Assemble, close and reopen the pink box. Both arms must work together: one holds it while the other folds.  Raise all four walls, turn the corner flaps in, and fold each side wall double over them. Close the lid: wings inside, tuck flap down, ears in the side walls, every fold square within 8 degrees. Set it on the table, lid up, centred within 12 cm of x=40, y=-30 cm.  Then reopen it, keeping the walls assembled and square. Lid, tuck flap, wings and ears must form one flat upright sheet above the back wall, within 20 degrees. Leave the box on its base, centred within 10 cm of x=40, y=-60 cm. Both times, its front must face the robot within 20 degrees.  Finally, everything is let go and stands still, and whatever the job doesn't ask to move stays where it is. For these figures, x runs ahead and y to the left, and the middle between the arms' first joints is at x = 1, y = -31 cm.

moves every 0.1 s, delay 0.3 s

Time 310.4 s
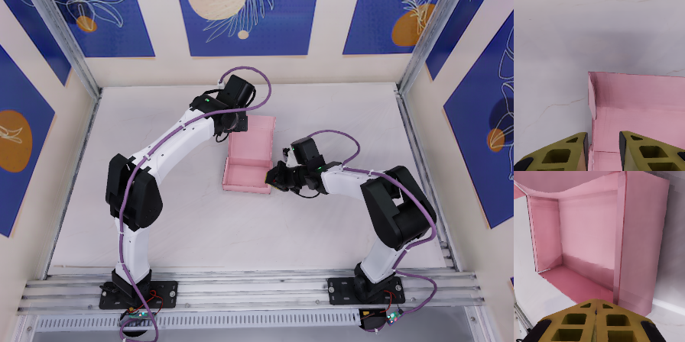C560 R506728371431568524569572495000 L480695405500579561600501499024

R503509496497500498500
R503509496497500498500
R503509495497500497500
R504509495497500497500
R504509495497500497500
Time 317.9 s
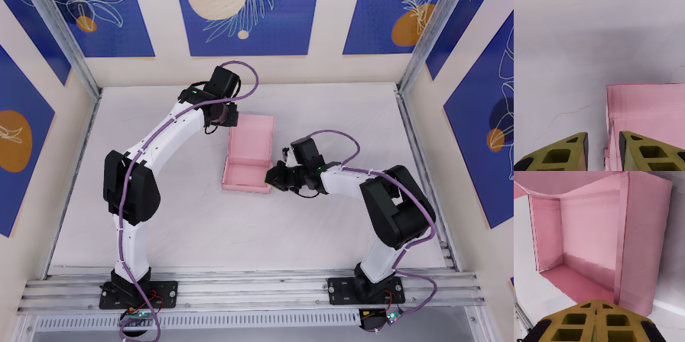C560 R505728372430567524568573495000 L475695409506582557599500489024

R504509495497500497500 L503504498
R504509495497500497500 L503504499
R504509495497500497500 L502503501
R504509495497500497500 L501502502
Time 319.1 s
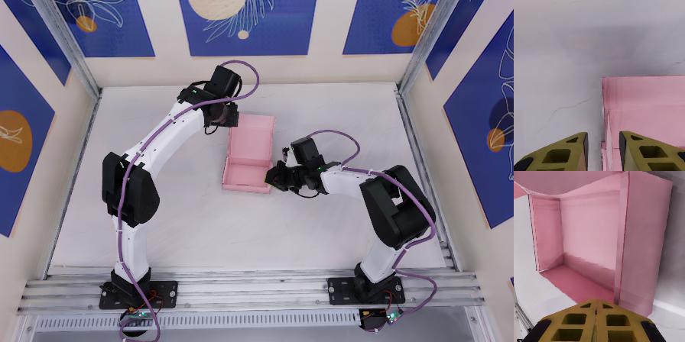C560 R505728372430567524568573495000 L476694407506583556599500489024

R504509495497500497500
R504509495497500497500 L493502502497502493500
R504509495497500497500 L486505503493504486500
R504509495497500497500 L482508504490507480495
R504509495497500497500 L476509504489507477495
R504509495497500497500 L480507503490509475494
R504509495497500497500 L488503500491512473495
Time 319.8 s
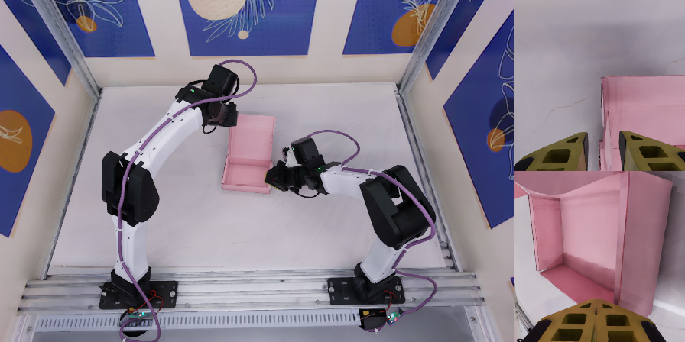C560 R505728372430567524568573495000 L474695408510584553599495489023

R504509495497500497500 L498505501491513472494
R504509495497500497500 L504511502491514471495
R504509495497500497500 L509519503490514471495
R504509495497500497500 L511522505490514470500
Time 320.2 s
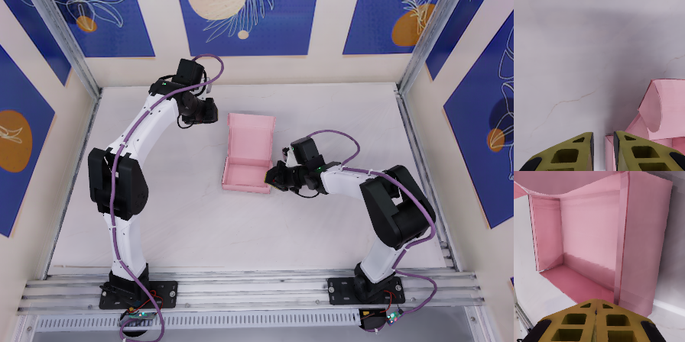C560 R505728372430567524568573495000 L464699410528586543596474491015

R504509495497500497500 L510517506491513470500
R504509495497500497500 L509510508493512469500
R504509495497500497500 L507505509494511468495
R504509495497500497500 L506504507494511468495
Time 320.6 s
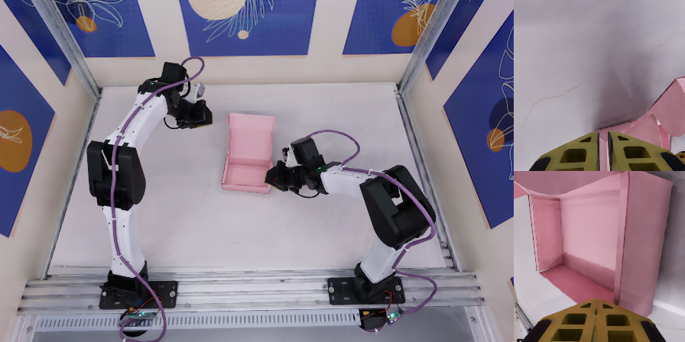C560 R505728372430567524568573495000 L463708411550582528586451490009

R504509495497500497500 L510505502493511469500
R504509495497500497500 L514506497492511469500
R504509495497500497500 L518506492491510470500
R504509495497500497500 L519504491490510470500
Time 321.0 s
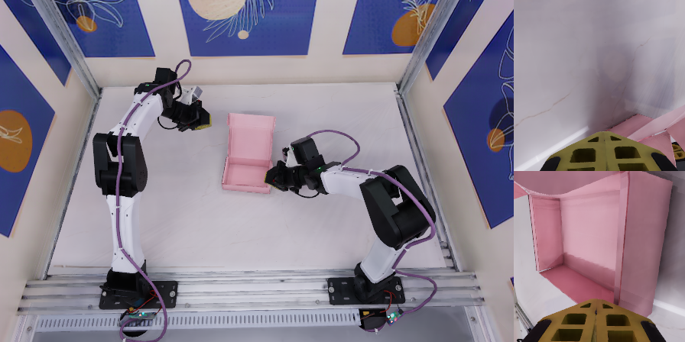C560 R505728372430567524568573495000 L463714416570569519571431491000

R504509495497500497500 L516504492490509470500
R504509495497500497500 L514503494490508469500
R504509495497500497500 L518500492492506475500
R504509495497500497500 L520496492494504481500
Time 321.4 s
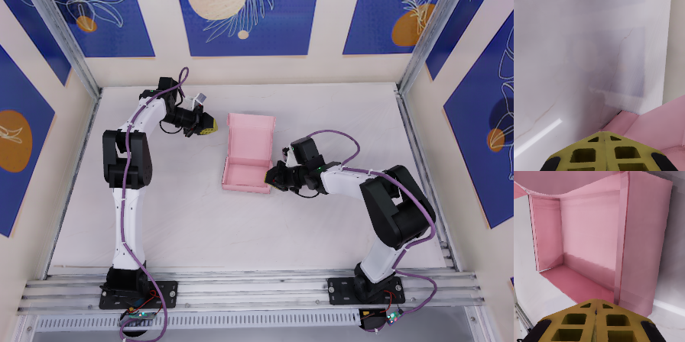C560 R505728372430567524568573495000 L468721417584554507554416493000

R504509495497500497500 L522491493497502486500
R504509495497500497500 L517490494499502489500
R504509495497500497500 L518490494499502490500
R504509495497500497500 L515484497502502491500
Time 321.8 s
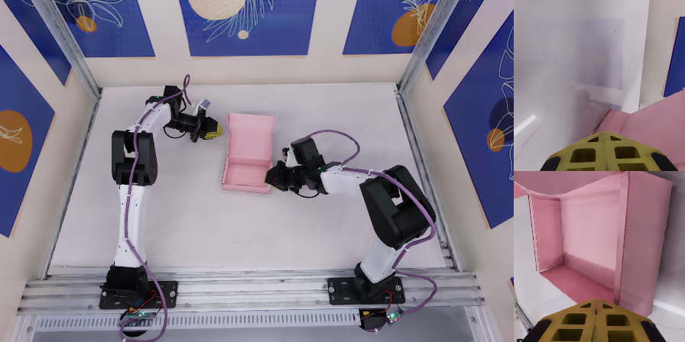C560 R505728372430567524568573495000 L472726417591541501541409498000

R504509495497500497500 L513485497501502491500
R504509495497500497500 L512484496501502491500
R504509495497500497500 L512484495502502492500
R504509495497500497500 L512485494501502492500
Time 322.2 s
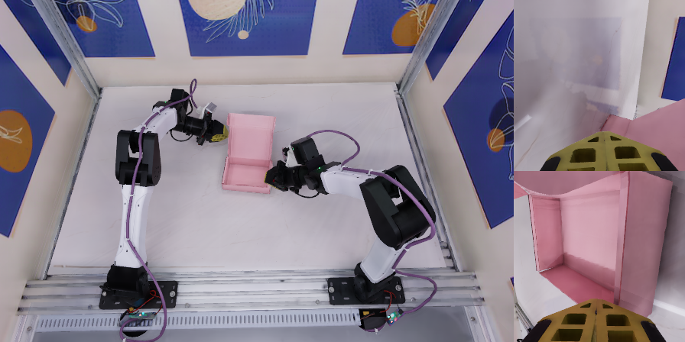C560 R505728372430567524568573495000 L476729416592539500539408500000

R504509495497500497500 L512483494501502492500
R504509495497500497500 L510479496503502492500
R504509495497500497500 L507478496503502492500
R504509495497500497500 L504477496503503492500
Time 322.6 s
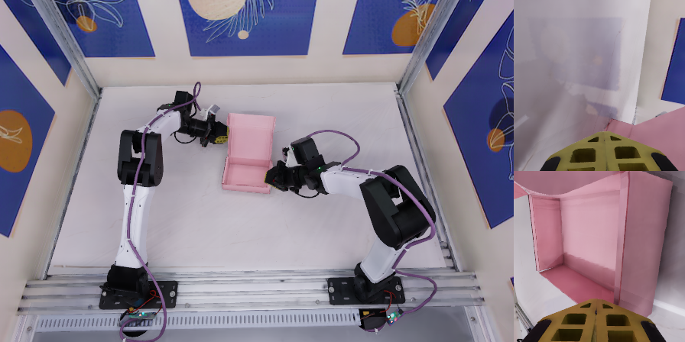C560 R505728372430567524568573495000 L479731416592539500539408502000

R504509495497500497500 L503475496503503493500
R504509495497500497500 L502474496503503493500
R504509495497500497500 L502474495503503493500
R504509495497500497500 L502475496503503493500
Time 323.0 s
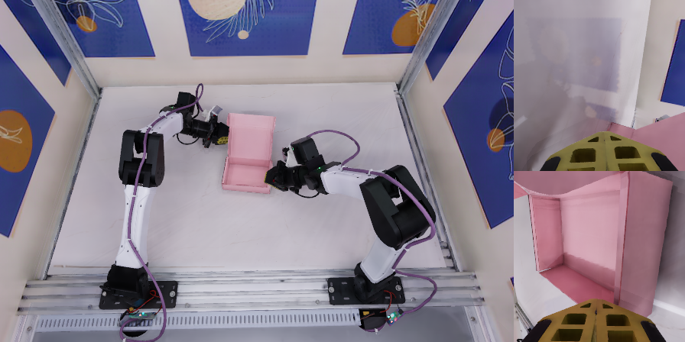C560 R505728372430567524568573495000 L481732416592538500538408502000

R504509495497500497500 L502478496503502494500
R504509495497500497500 L501487496502502496500
R504509495497500497500 L500497497
R504509495497500497500 L499504499
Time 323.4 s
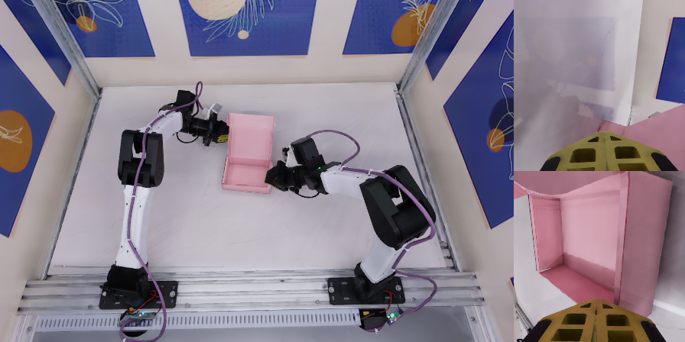C560 R505728372430567524568573495000 L481727416594535500535406500000

R504509495497500497500 L499506500
R504509495497500497500 L499507500
R504509495497500497500 L499507500
R504509495497500497500 L499507500
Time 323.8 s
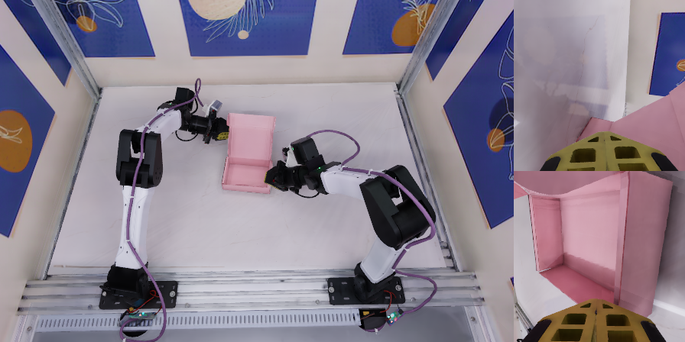C560 R505728372430567524568573495000 L482723415595532499532405497000

R504509495497500497500 L499507500
R504509495497500497500 L500506499
R504509495497500497500 L500506499
R504509495497500497500 L500506499
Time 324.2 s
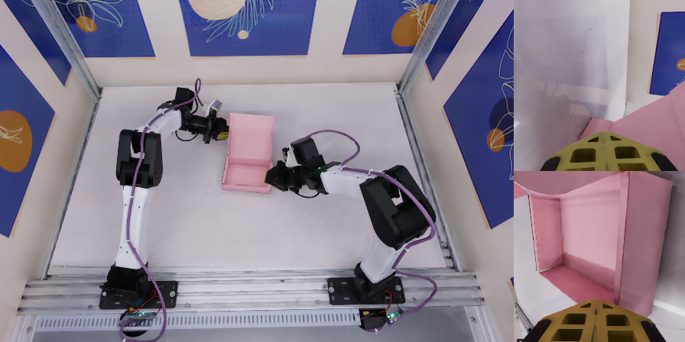C560 R505728372430567524568573495000 L482723415595532499532405497000

R504509495497500497500 L499500494
R504509495497500497500 L498493489
R504509495497500497500 L498485484
R504509495497500497500 L498471485
R504509495497500497500 L499459486506499500500
R504509495497500497500 L499457486507499500500
R504509495497500497500 L499463485506499500500
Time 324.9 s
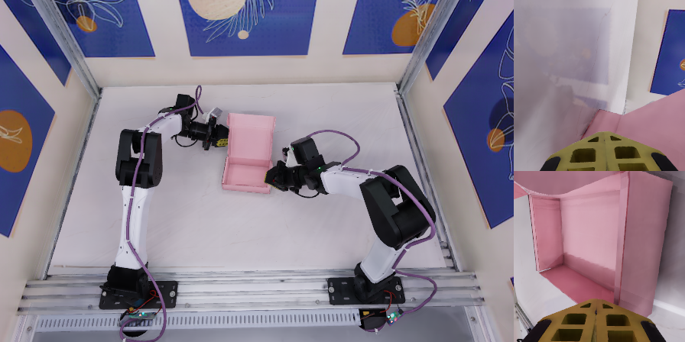C560 R505728372430567524568573495000 L481728410594533497533406504000

R504509495497500497500 L499469486505499501500
R504509495497500497500 L499476485505499505500
R504509495497500497500 L499479486505499507500
R504509495497500497500 L500481487506500509500
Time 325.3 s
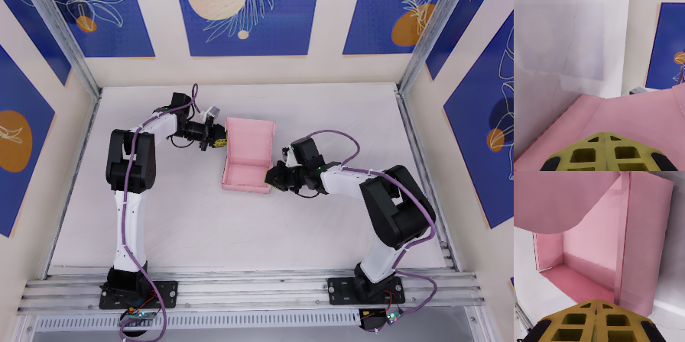C560 R505728372430567524568573495000 L480719404595533497533405502000

R504509495497500497500 L501484489505500508500
R504509495497500497500 L501489488503500508500
R504509495497500497500 L500493487502500508500
R504509495497500497500 L500493487502500508500
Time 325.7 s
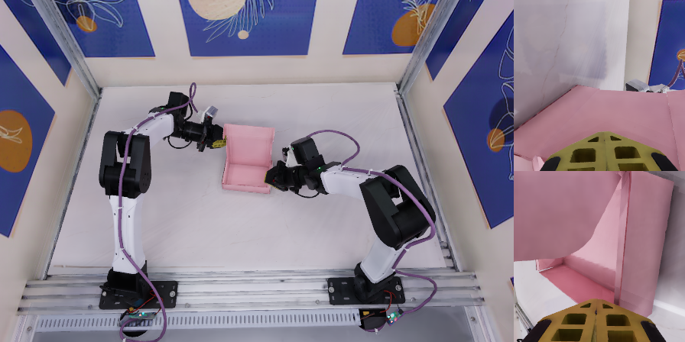C560 R505728372430567524568573495000 L480715401593536499536407499000

R504509495497500497500 L500492487503500508500
R504509495497500497500 L500490487503500508500
R504509495497500497500 L499490489503500507500
R504509495497500497500 L499491493503500506500
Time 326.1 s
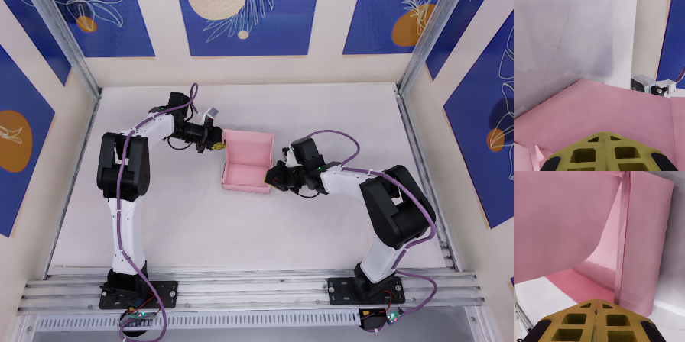C560 R505728372430567524568573495000 L480715398591541499541409499000

R504509495497500497500 L499492495502500505500
R504509495497500497500 L500492496502500504500
R504509495497500497500 L500491496502500503500
R504509495497500497500 L501491497503500503500
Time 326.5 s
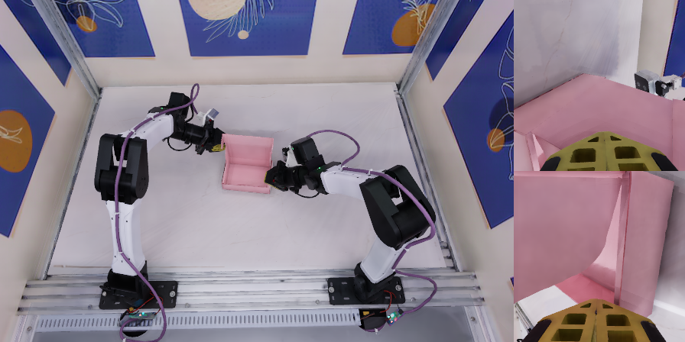C560 R505728372430567524568573495000 L479715396589545499545411498000

R504509495497500497500 L501491497502500502500
R504509495497500497500 L500494498
R504509495496500497500 L500497498
R504509495496500497500 L500498499
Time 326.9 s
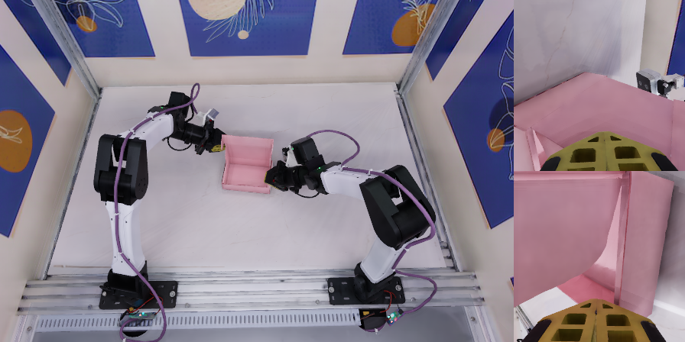C560 R505728372430567524568573495000 L479714395588547499547412497000

R504509495497500497500
R504509495496500497500 L501498500
R504509495496500497500 L500498500
R504509495496500497500 L501498500
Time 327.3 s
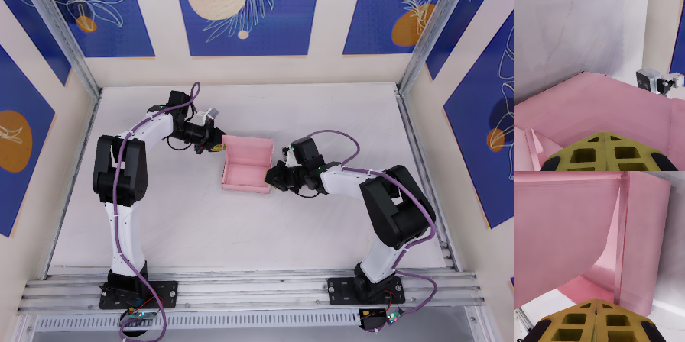C560 R505728372430567524568573496000 L479713395588548499548412497000

R504509495496500497500
R504509495496500497500
R504509495496500497500
R506499493496500497500
R508489492496500497500
R510486486500502492500
R512483480504504487500
R512481476509505484500
R512480477512506483500 L500502500
R514477483514507484500 L500502500
R515476487515509484500 L500502500
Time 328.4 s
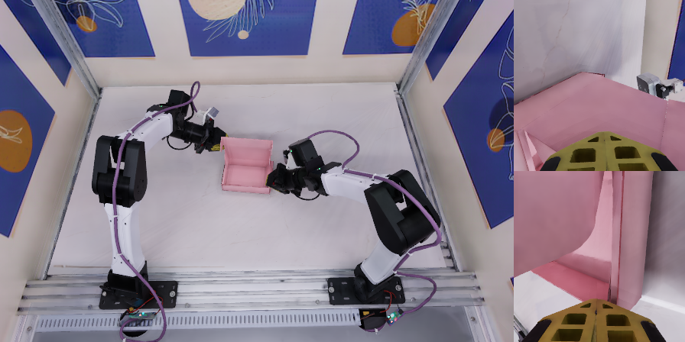C560 R507728367437574525575566494000 L479712395588548500548412496000

R508477491515510484500 L500503496500499503500
R500479494516511483500 L499504491500499505500
R494479497516511482500 L499504488500498508500
R490473502518512483500 L499502490503498510500
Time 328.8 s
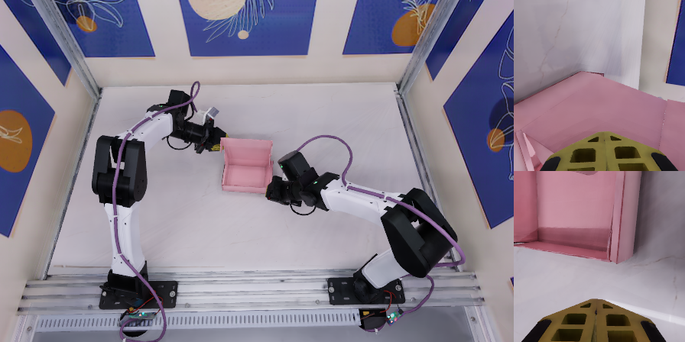C560 R508726359452581534586551500000 L480712395588548499548412496000

R488470507519513484500 L497503492504498511500
R490472506519513484500 L496507493504498512500
R497475508514512490500 L495508498503497510500
R499475507514511491500 L494510499502497510500
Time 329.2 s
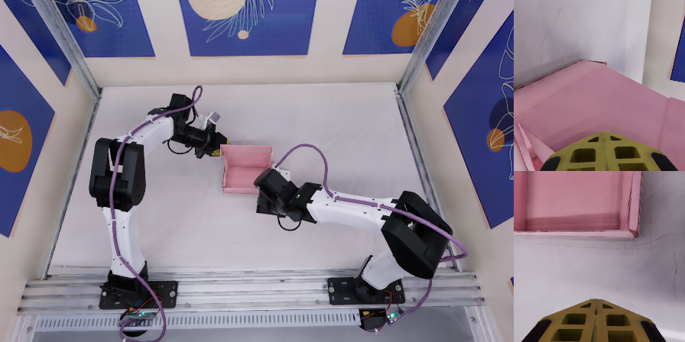C560 R504725353472584545595531503000 L480712389586551498551414497000

R499475506513511492500 L494509500502497510500
R494475504513510492500 L494508499503498510500
R495476504510507495500 L495507500503498508500
R499477505509507496500 L495505501502498507500
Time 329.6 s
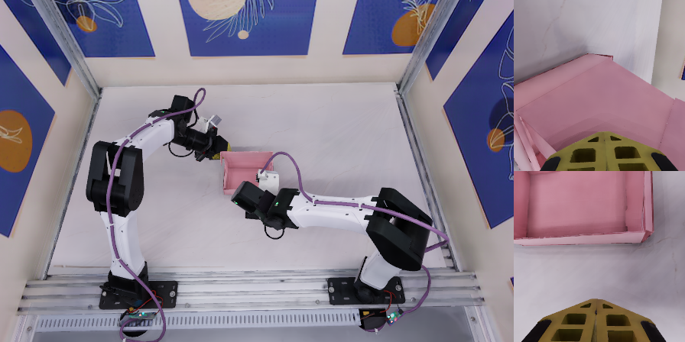C560 R501724352488582557599515500000 L480713387583556499556417497000

R501477505509507496500 L495505503502498506500
R497477503509506496500 L495505504502498505500
R495478502509506495500 L495504503502498505500
R496477502509506495500 L496504503501498504500
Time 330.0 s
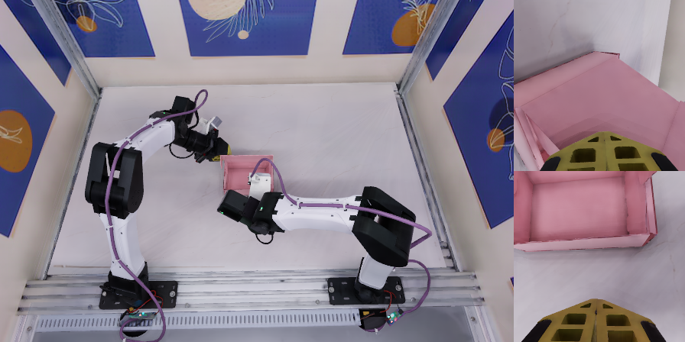C560 R499722351497578563600507497000 L480714386580559499559420496000

R498478504508506497500 L496503503501499504500
R502479504507505499500 L498501502
R504480506505504501500 L499500502
R503480506505503502500
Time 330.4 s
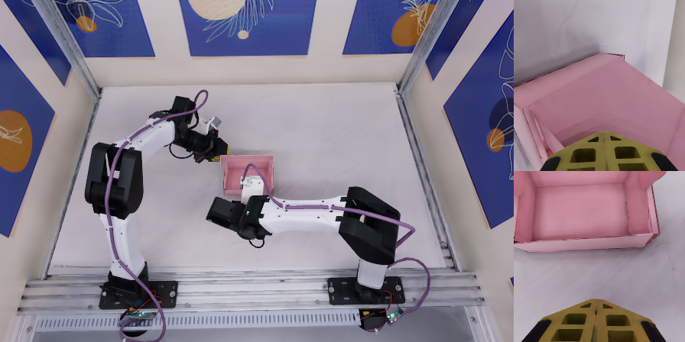C560 R496722350504574567600500495000 L479715386579562500562421496000

R501481505504503502500 L500498502
R501481505504503503500 L501498501
R500483504503502503500 L501497501
R500487503502501502500 L501498501
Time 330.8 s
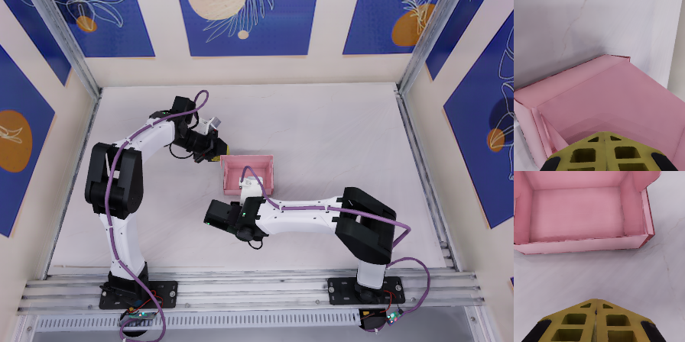C560 R497721350506573568600497493000 L479716386577563501563423496000

R501489502 L501498502
R500490502 L501498502
R500493501 L501498501
R499496501
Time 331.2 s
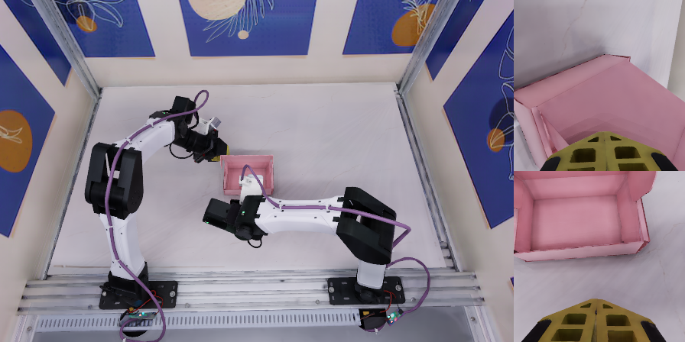C560 R497719350507571570600498492000 L479716386577563501563423496000

hold
hold
hold
R505501509508500500514 L489492500
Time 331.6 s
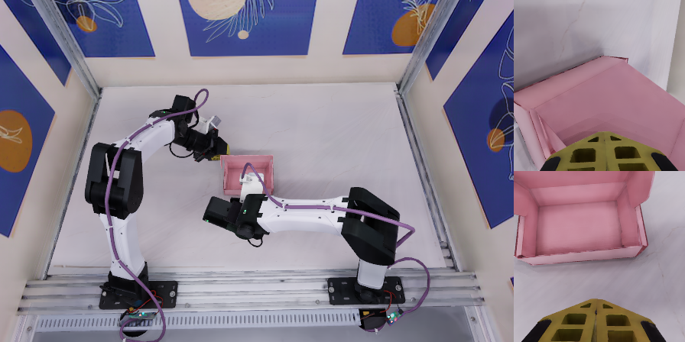C560 R497716351506571570600499492000 L479715387577563502563423496000

R511502518516500500508 L479484499
R517503525523500500507 L470476499
R517503530525500500500 L465473500
R508499526520499502500 L472477498
R504495525520499503506 L484485495
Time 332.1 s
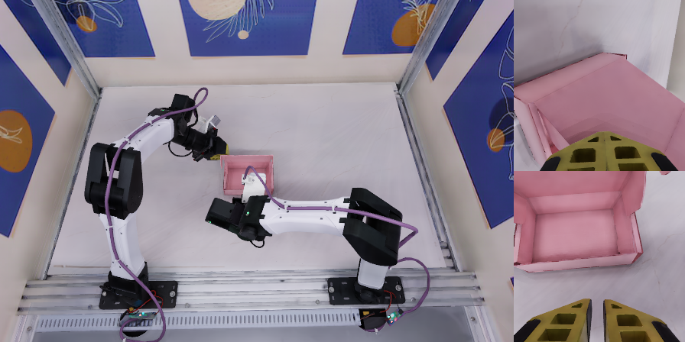C560 R499717352507566575600499491009 L477713386577564500564423496000

R502493524520499504506 L494493492500502497500
R505496522520499503500 L497495494500501497500
R503496517515499503500 L497495497500501497500
R501495515514499503507 L497496497500500497500
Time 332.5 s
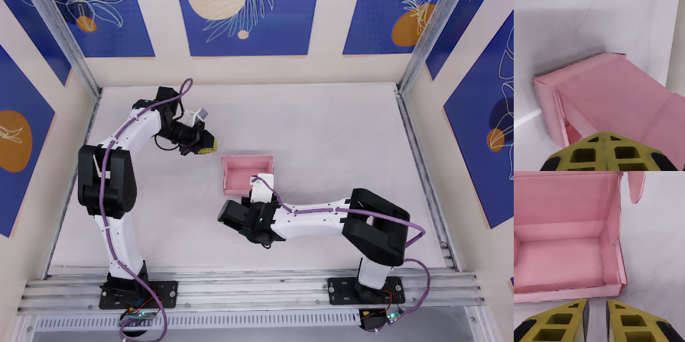C560 R504718359508551586600499492015 L470708387576565502565424496000

R500494513512499503507 L497496497
R504498512512499502500 L497497498
R505500512511500501500 L497498498
R505502511510500501500 L498502498
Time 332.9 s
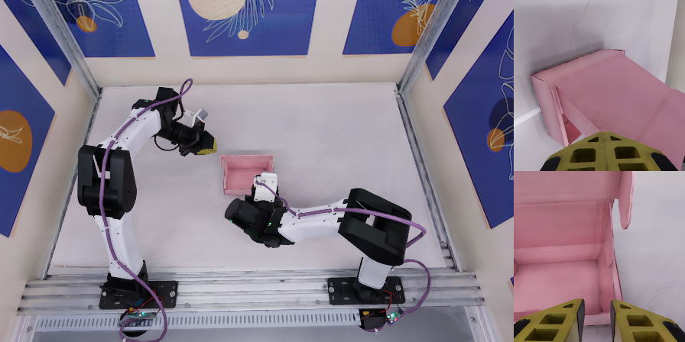C560 R506717364506538592600501493021 L470707387577564501564424495000

R504504511509499501500 L499504498
R504507508508499500500 L500504498
R503507505505499499500 L500503499
R501506503504499500500 L500502500
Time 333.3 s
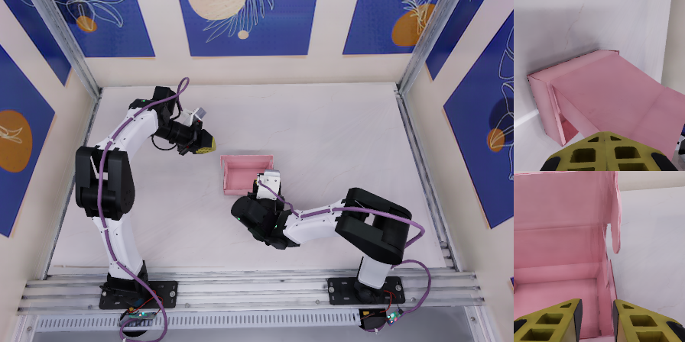C560 R507715367506529595600504493023 L469706387578563502563422495000

R501506502
R502509501
R503512500
R503510500
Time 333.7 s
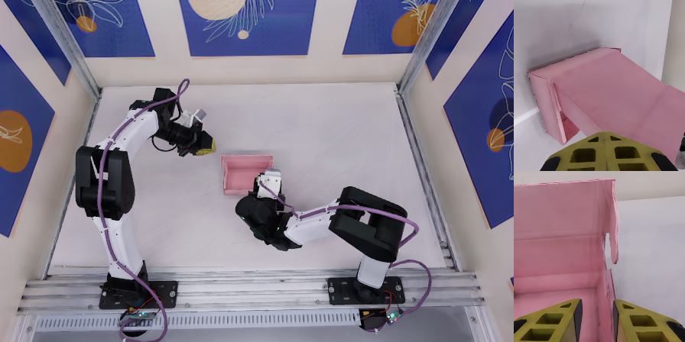C560 R507714369505524597600505493023 L469707386578563501563422495000

R501504500
hold
hold
hold
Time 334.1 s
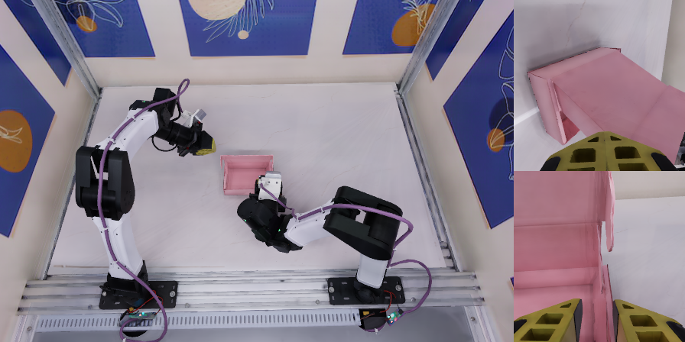C560 R508717369506524597600502494023 L469707386578563501563422495000

R499502500
R500502500
R500502500
hold
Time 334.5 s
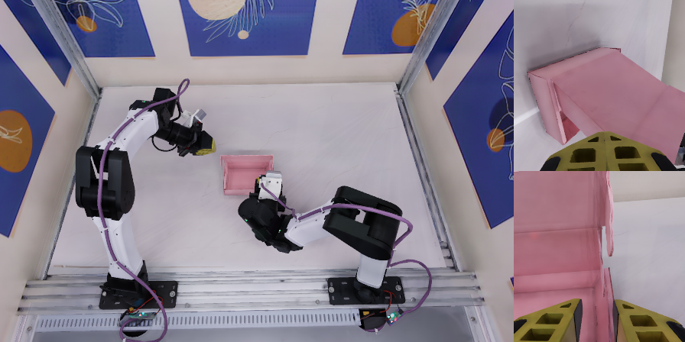C560 R508716369505523597600505494023 L469707386578563501563422495000

hold
R500503507498499499500
R501504514498498498500
R500505519497497498500
R496504518498495499500
R492501515499494500500
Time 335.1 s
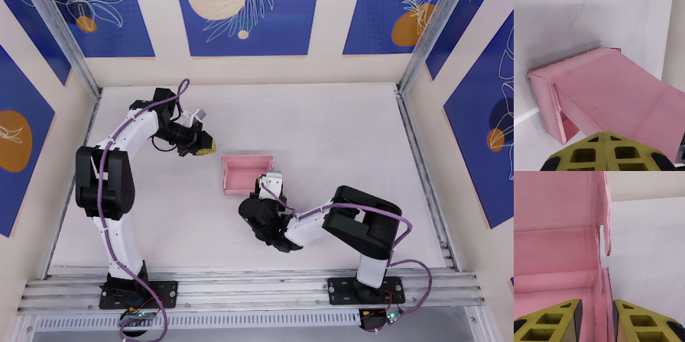C560 R509717370506523597600504493023 L469707386578563501563422495000

R490498510500494501500
R490497509500495502500
R490496509500496502500
R492497510500496502500
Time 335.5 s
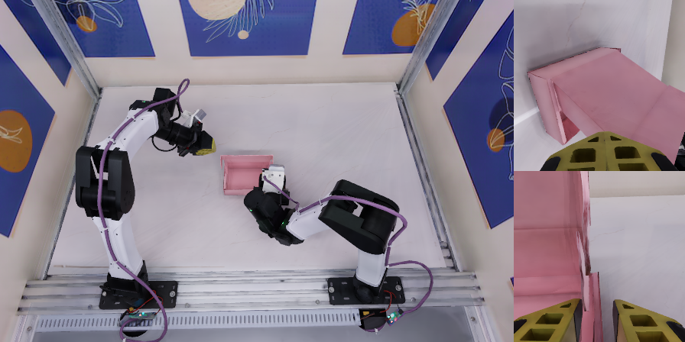C560 R511720375506526596600499494023 L469707386578563501563422495000

R491497511500496502500
R490495512500496502500
R489494509500496503500
R488492507501497503500
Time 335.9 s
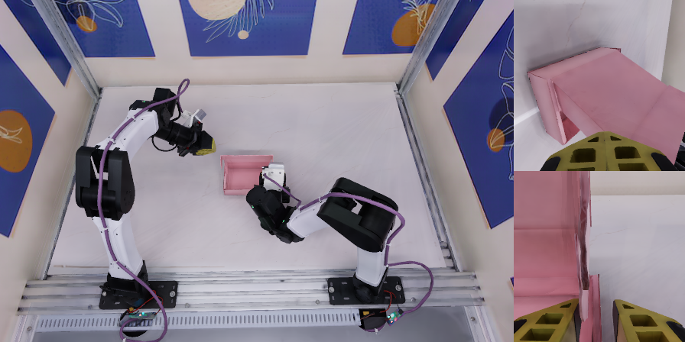C560 R512721377505527596600498495023 L469707386578563501563422495000

R488491506502497504500
R488491505502497504495
R488490505502498504495
R489490505502498504494
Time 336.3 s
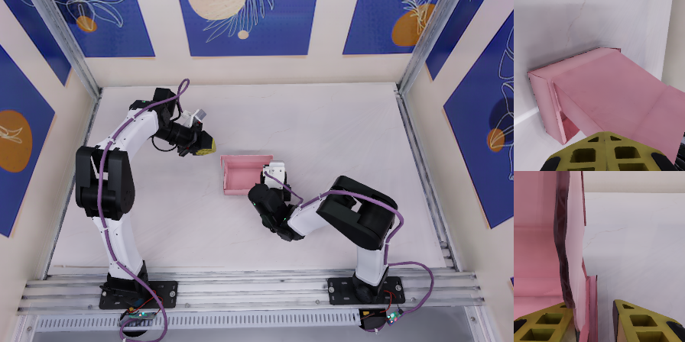C560 R512722378504528596600497497023 L469707386578563501563422495000

R490491504502498504494
R493495502501499502495
R497498501
R498499501
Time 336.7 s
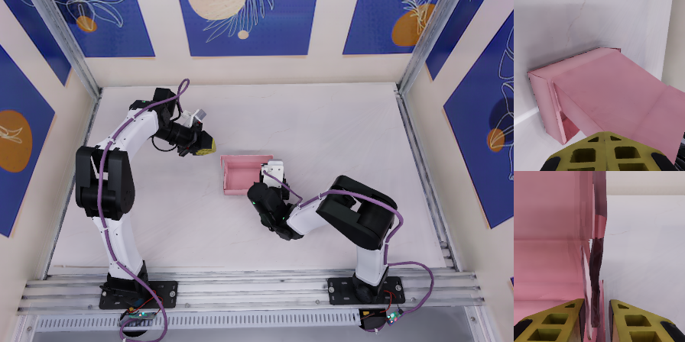C560 R510721379502527596600499498016 L469707386578563501563422495000

hold
hold
R500501499499500500495
R500501499500500500495
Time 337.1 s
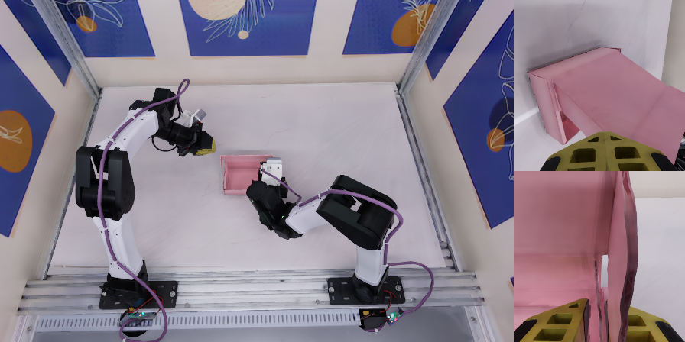C560 R509720380501526596600500498013 L469707386578563501563422495000

hold
hold
hold
hold
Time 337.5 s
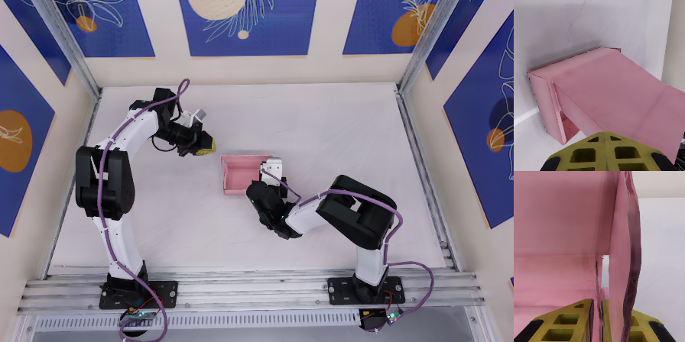C560 R509720380501526596600500498007 L469707386578563501563422495000

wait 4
R501500500500500500495
R501500500500500500495
hold
hold
hold
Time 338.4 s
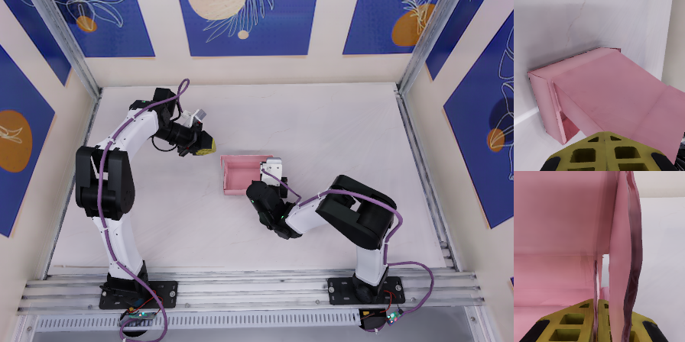C560 R509720380501527596600500498001 L469707386578563501563422495000

R501498502492500500500
R500495505484500500500
R500493508477500500500
R502493507473500500500
R506497504471500499500
